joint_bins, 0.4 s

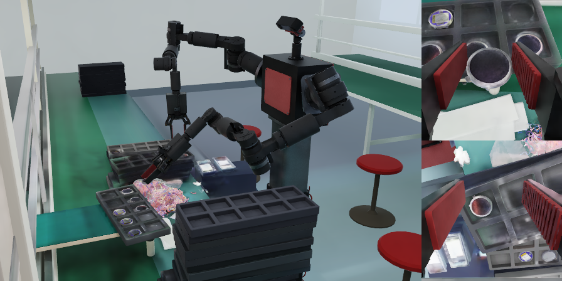R joints -9 31 17 -104 95 85 -8, 386 -291 247, -3 0 -100, 97 -23 -3, 55. L joints 22 84 -20 -79 -15 90 -94, 628 88 229, 76 5 -65, 5 -100 -2, 44. Camera 938 1675 970, -32 -88 -34, -94 34 0

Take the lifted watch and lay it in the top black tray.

128 128 128 128 128 128 128 167 149 123 120 100 143 56 196 114
